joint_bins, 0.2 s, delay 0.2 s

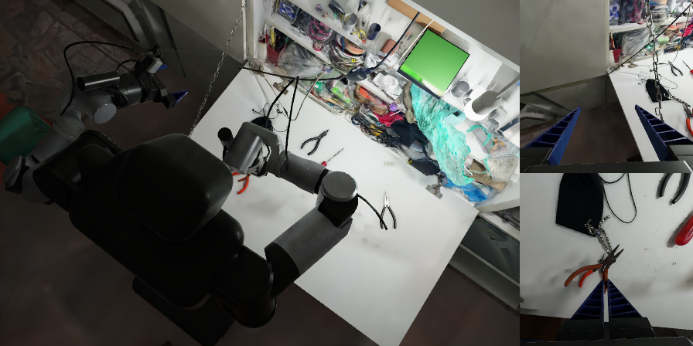R joints -81 -32 83 -110 -68 80 -3, 266 -16 72, 10 1 -100, 21 -98 1, 8. L joints 25 36 27 -142 56 59 97, 340 319 197, 78 -22 -59, -27 -96 -1, 103. Camera 60 -203 1276, 17 13 -98, 58 -81 0

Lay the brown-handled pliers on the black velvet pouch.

124 151 126 180 123 122 105 0 128 128 128 128 128 128 128 255
